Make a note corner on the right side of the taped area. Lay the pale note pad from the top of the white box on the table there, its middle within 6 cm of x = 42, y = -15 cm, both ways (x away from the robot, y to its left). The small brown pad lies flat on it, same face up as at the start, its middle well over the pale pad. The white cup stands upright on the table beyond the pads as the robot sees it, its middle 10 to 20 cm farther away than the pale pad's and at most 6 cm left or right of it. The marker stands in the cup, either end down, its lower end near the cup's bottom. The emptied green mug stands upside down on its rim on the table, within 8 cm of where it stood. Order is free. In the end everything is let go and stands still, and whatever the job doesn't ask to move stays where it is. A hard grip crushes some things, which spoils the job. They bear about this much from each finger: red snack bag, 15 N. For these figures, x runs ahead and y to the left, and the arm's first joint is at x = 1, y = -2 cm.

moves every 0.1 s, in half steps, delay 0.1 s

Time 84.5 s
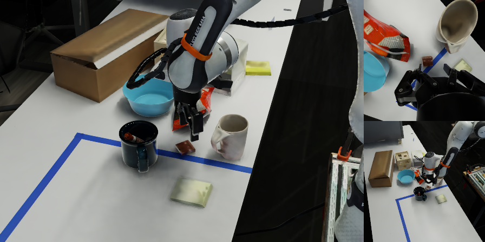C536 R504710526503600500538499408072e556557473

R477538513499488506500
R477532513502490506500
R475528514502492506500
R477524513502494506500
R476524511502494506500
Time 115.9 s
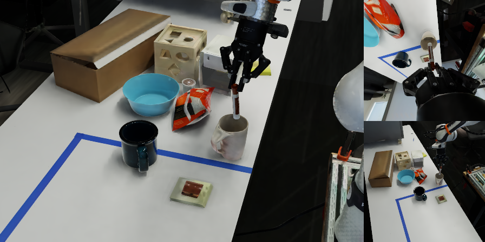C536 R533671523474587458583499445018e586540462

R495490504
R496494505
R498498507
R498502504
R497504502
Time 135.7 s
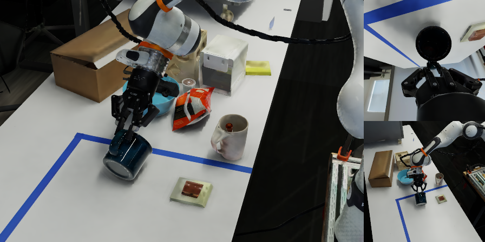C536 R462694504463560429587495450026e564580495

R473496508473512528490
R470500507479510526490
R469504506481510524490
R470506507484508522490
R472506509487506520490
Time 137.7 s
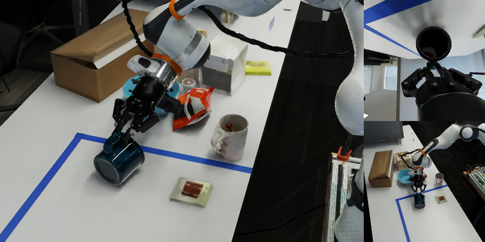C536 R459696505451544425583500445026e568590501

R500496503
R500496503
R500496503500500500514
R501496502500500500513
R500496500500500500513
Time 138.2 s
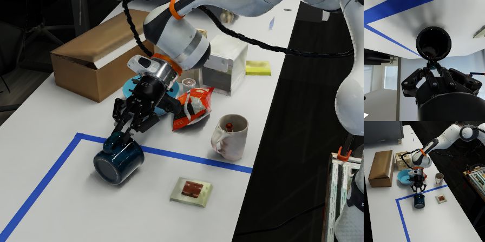C536 R459696505450544425583500445032e568590501

R502498499500500500506
hold
R502500496
R502500496
R502500496
R503500498
R503500498
R503500498
R503502498504498495500
R502502496510498493500
R502504496521498484500
R504504495532498476500
R507502492543498467500
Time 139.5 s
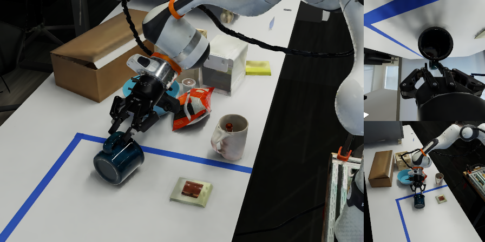C536 R457697506450548428582502443038e567587499

R513500490548496461500
R520498493553496457500
R525498496555498456500
R527498499555500456500
R528498501554500459500
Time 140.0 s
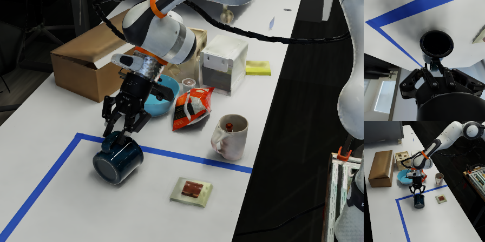C536 R455698504464576446584501445038e559574489

R527496502553502460500
R525494503553502460500
R522492506554502462500
R519490506553502465500
R515486506553504465500
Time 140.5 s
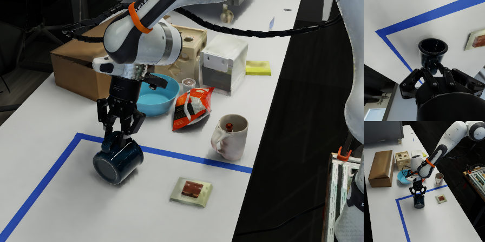C536 R456699503481593469584499446038e550566476

R514486505553504467500
R510484507553504467500
R509484506553504470500
R508482507553504470500
R506482505551504471500
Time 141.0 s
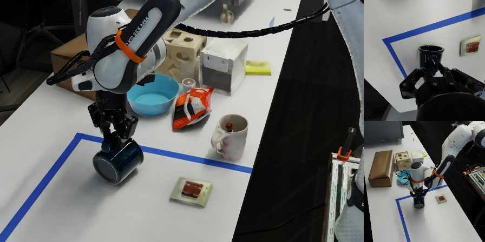C536 R457700502501600498585499447038e541563462

R506482508553504470500
R504480509551504469500
R497478512553504470500
R491482514553504470500
R485488516554504472500
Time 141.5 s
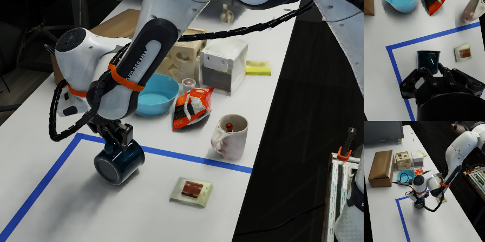C536 R459698500520595526585497447038e533564448

R482492519555504471500
R479494521557504472500
R476492521557502472500
R474490522558502474500
R473488521558500474500
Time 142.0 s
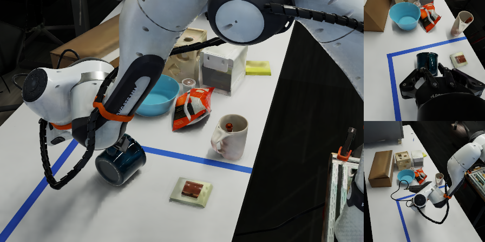C536 R460698499537578550584495445038e525572438

R470488520559500475500
R469486519557498477500
R467486520550498483500
R467486520542498489500
R470484520531500494500
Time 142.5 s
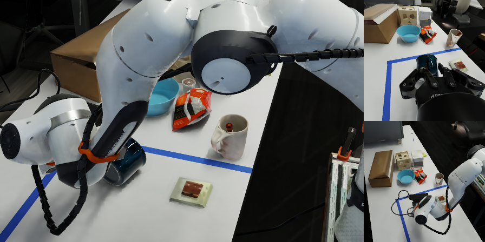C536 R460699499548557567583494445038e518585430

R472480519523500500500
R473478518517500502500
R476478515515498504500
R480478513515498504500
R483484508512498503500
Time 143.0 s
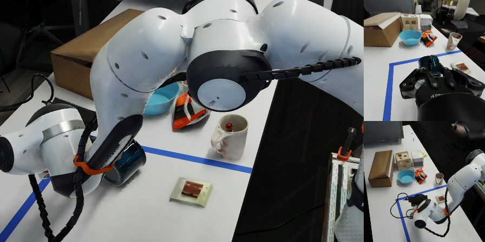C536 R458698501549552570583497445038e517590428

R490492503508500501500
R494498499
hold
hold
hold
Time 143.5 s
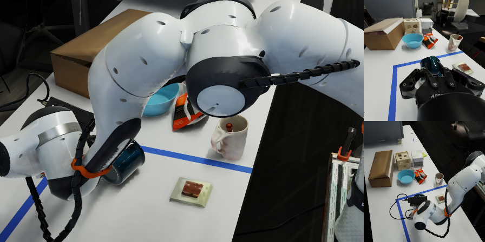C536 R456697501548549572583500445038e516591427

hold
hold
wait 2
R503498500498500501462
R503498500498500501462
R503498500498500501464
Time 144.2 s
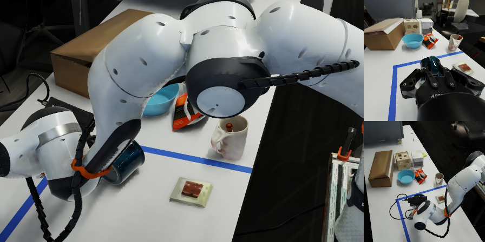C536 R456697502548549573583500445026e516592427

R502500499498500501474
R502500499498500501474
R502500499498500501474
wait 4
R505496504494500505490
R507492510490500507490
R516486521478500514490
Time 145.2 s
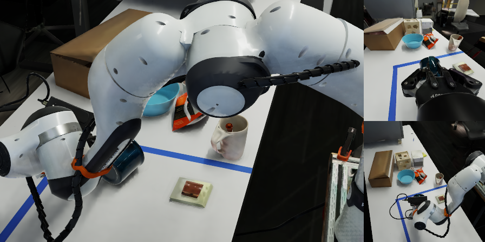C536 R457697502548550572583500445026e517589429

R523480530467500523490
R533478537457500525490
R542476539451500527490
R548478534446500528490
R550480530446500528490
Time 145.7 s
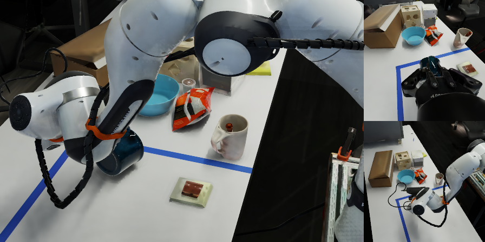C536 R459694512537571560583503445026e524576438

R549486525446500528490
R548490524446498528490
R543496523446496528490
R541500524446496528490
R537506525449496529490
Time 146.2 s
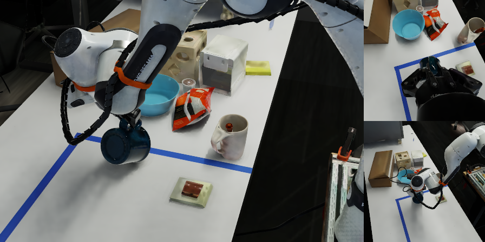C536 R468694521521593531582501443026e537563454

R533512527450496530490
R529516528450496530490
R526522528451494532490
R523526527451494532490
R519530528453494533490
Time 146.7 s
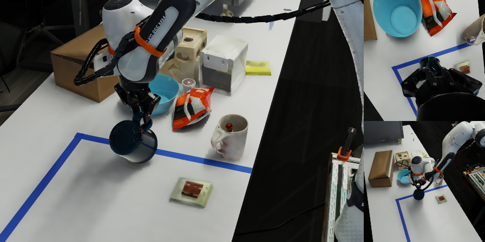C536 R476698528503600502582498443026e548561469

R511534532454496535490
R504538535454496535490
R495542536454496535490
R488542534457496533490
R482536529463496528490
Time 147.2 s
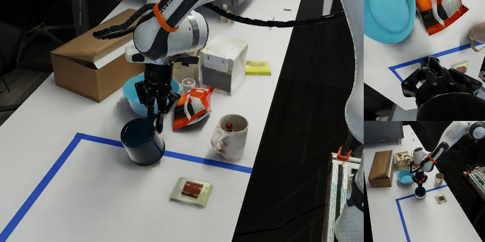C536 R482704532487597478582498443026e557566481

R478532524468496527490
R476528518473496523490
R474526515474496522490
R475524514474496519490
R477522513477496520490
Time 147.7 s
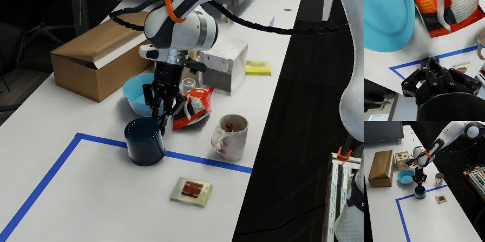C536 R483708535477591464583498444026e562574491

R477520513479498519490
R480520513479498519490
R481516512482498516490
R480512510485498514490
R479508509490498513490
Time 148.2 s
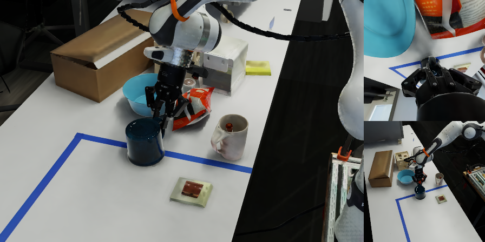C536 R483710536474587458583498444026e564579495

R479506506491498512490
R478504504493498510490
R481504504492498509490
R484502505493498508490
R488500507495500506490
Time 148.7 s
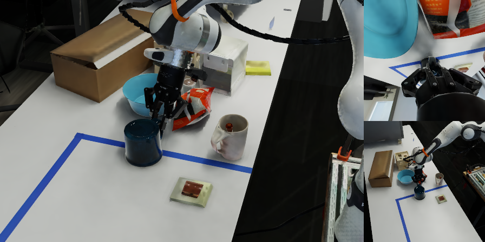C536 R481712536471585455583499445026e564581496

R492498506
R497496502
R500496500
R502496499
R502496496
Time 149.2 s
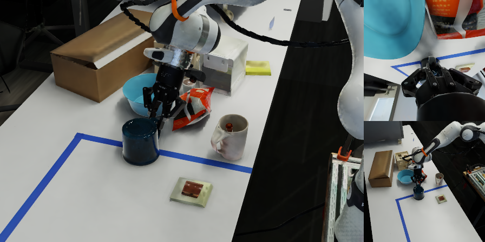C536 R480712537469583454583500444026e564583497

R503496498
R503496498
R503496498
R503496498
R503496498
R503496498
R503496498
R503496498
R503496498
R503496498
R503496498
R503498498502500499519
R503498498502500499519
R503498498502500499519
R506502498502500499512
R506510498
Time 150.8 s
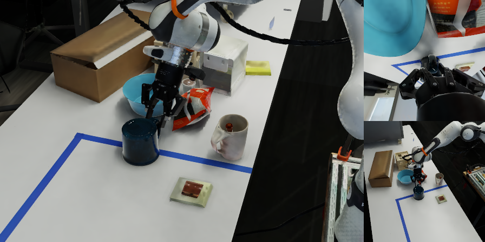C536 R480710537469584455583501445045e564582496

R506514498
R503514500
R501512504
R498508507
R496508508
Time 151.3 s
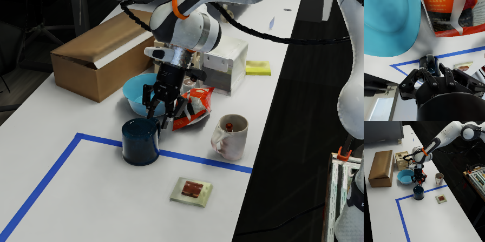C536 R481710536470583454583499445045e564581496

R496508508
R498508507
R500498507
R503488510
R509464518
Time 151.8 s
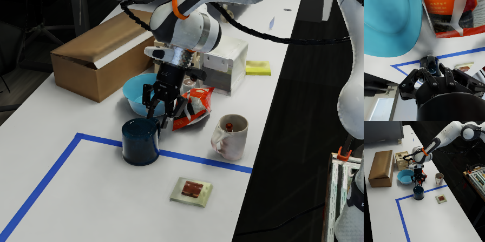C536 R480710537469584455583500444045e565581496

R516440528
R529424528501504494500
R543416523498510491500
R560428507500522483500
R577444492499532476500
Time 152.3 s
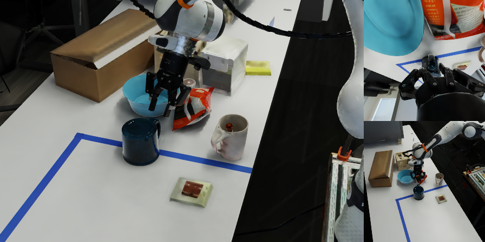C536 R484702544468585458580500440045e567576494

R587456476499538473500
R591462474501544472500
R592464473503546470495
R592462473504548469495
R591462471504548469495
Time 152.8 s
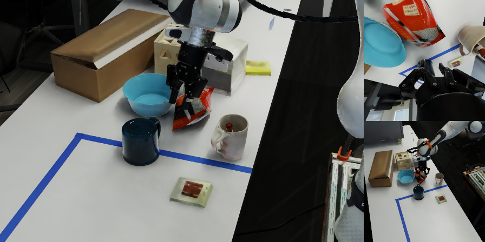C536 R500698543473590466562489422040e570564488

R588460471507550470500
R587460472507550470500
R585460473507548470500
R586464475507548470500
R587470476507546470500
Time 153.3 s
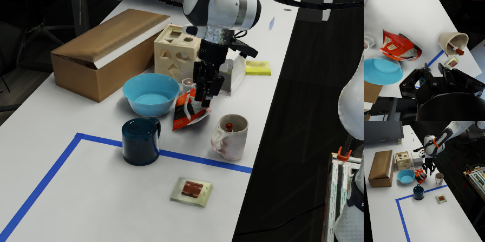C536 R515694540481595475533482407039e572554479

R564476479506532475500
R558480481506530478500
R554484485506528478500
R553486487506528478500
R540486490505520484500
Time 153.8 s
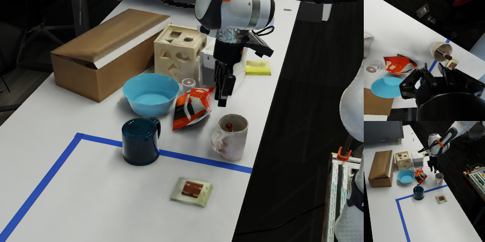C536 R527692538488597480510481402039e573549473

R533488490506518485500
R528490491505518486500
R527492492505516486500
R524492492505516486500
R522492493505514486500
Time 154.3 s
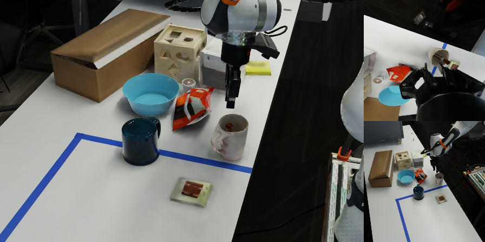C536 R532693537492598482498482402039e573548471

R518490494504510489500
R514494495504510489500
R512498496503512488500
R510496497504510489500
R506496498504506492500
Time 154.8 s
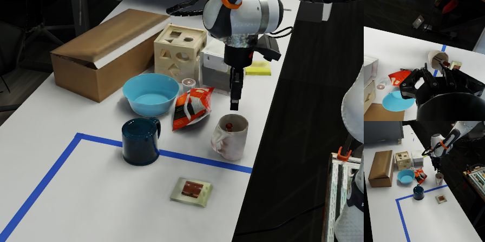C536 R535694537496598483491483402039e573547471

R504494499504504492500
R504492499504502495500
R503492500504502495500
R503492500
R502492499
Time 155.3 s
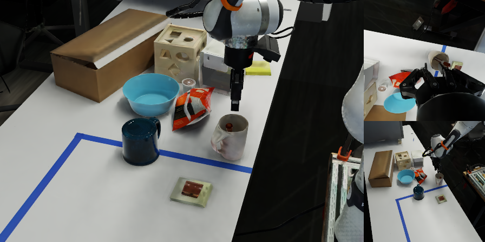C536 R535694537497599484489484402039e573547470

R500492497
R500492497
R502496499
hold
hold
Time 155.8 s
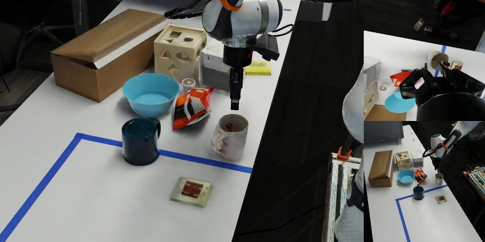C536 R535693537498599485488485402039e572547469

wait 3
R498508501
R497516500
R498534497
R496552498
R495564496
R492572496
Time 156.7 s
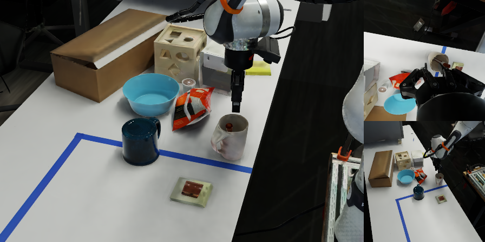C536 R536697536499599486488486402039e572548470

R489564498
R487554500
R487540502
R485528504
R485520506
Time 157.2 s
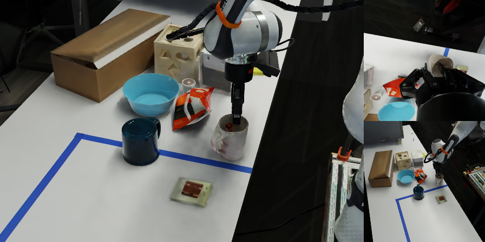C536 R537704534500599486488486402039e570551474

R485516506
R485514506498498504461
R485514506497498502461
R485514506497498502464
R486514508497500502474
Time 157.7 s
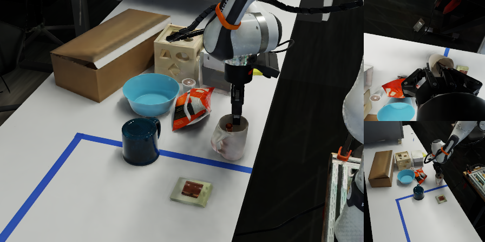C536 R536705534500599486489486402017e569551474

R490512507497500502483
R494508505497500502493
R498508501497500502495
R500508500498500501495
R500508500498500501495
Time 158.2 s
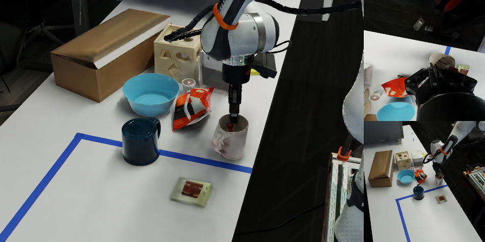C536 R535705535499599485489485402005e569552475

R500508500
R500508500
R500508500
R500508500
R500496500
R500486500
R491466494
R482446486
R462440466
R445436447
R441442439
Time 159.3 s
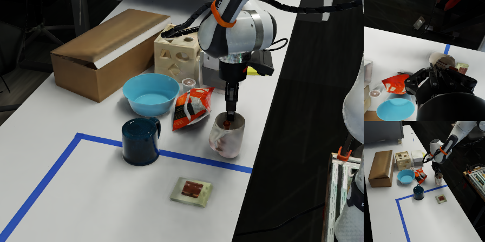C536 R530702534498599486490485402005e568551474

R437450430
R438458424
R440462420
R460466435
R460466435
